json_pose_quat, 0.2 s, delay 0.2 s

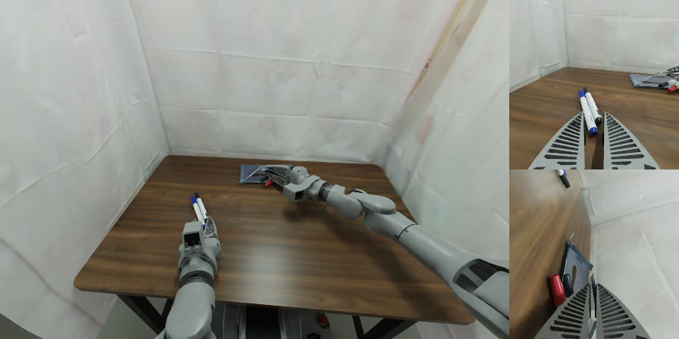R 527 -38 58, 71 69 -17, 25 -1 97, 8. L 291 184 38, 92 18 -35, 19 -98 0, 31. Base. Camera -112 24 567, 78 -1 -62, -1 -100 0
{"right": {"position": [0.527, -0.038, 0.058], "rotation": [0.195, 0.361, 0.676, 0.612], "gripper": 0.008}, "left": {"position": [0.291, 0.184, 0.038], "rotation": [0.054, -0.819, -0.081, -0.566], "gripper": 0.031}, "base": [0.000, 0.000, 0.000]}

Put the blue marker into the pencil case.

{"right": {"gripper": 0.002}, "left": {"position": [0.289, 0.185, 0.038], "rotation": [0.058, -0.819, -0.084, -0.565], "gripper": 0.032}}
